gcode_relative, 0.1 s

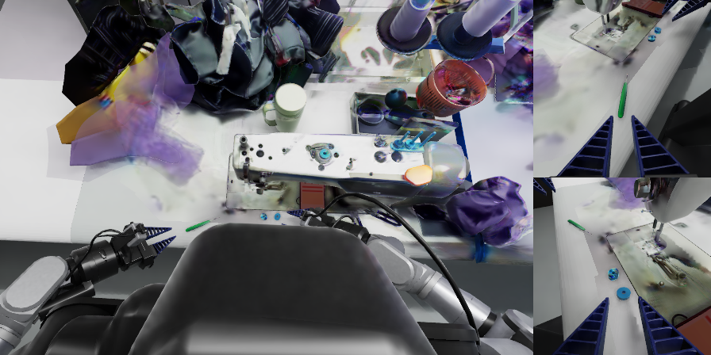R 255 -70 44, 34 81 -48, 92 -38 0, 38. L 195 257 81, 46 -66 -59, -82 -57 0, 25. Camera 120 -15 865, 30 1 -95, 4 -100 0

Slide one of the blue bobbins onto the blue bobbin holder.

T1 G91 G1 X0.1 Y2.3 Z-2.2 A0.0 B0.0 C0.0 S37.4
T2 G91 G1 X0.0 Y0.0 Z0.0 A0.0 B0.0 C0.0 S26.4
